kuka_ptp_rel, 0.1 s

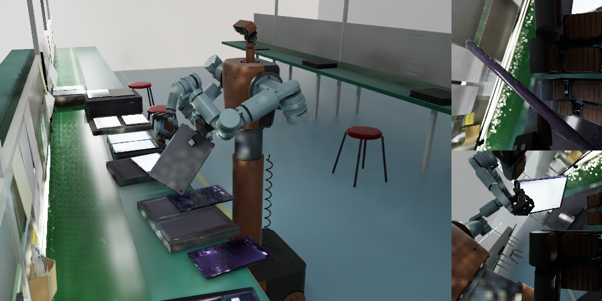R joints 135 -80 37 112 37 -91 -45, 358 -92 244, -32 91 26, -3 -29 96, 111, tips -77 -53 120, -108 -178 112, -84 -190 108, -14 -82 62, 5 -92 52. L joints -157 -85 -50 85 -77 -123 -79, 359 193 259, 91 23 -35, -16 -59 -79, 7, tips -73 84 99, -71 112 107, -39 94 85, -12 82 60, 8 92 52. Torso joints 137. Base. Camera 852 1813 858, -35 -87 -34, -93 37 0

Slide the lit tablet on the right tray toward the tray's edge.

R: PTP_REL {A1 3.93, A2 1.16, A3 -1.22, A4 -0.72, A5 0.85, A6 -1.30, A7 -5.15}
R: GRIP(113.1)
L: PTP_REL {A1 1.48, A2 1.13, A3 4.10, A4 5.54, A5 1.49, A6 -1.38, A7 0.09}
L: GRIP(0.0)
